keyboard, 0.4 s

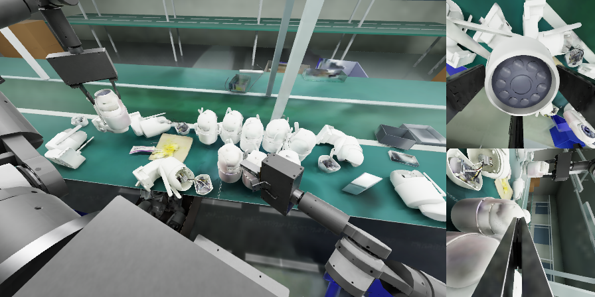R 71 382 280, -65 21 73, -15 -98 16, 0. L -466 314 555, 0 100 0, 90 0 44, 85. Base. Head 27 48. Camera 586, 0 74 67, 100 0 0

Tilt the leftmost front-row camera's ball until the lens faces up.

L> a74 f48 w42 x42
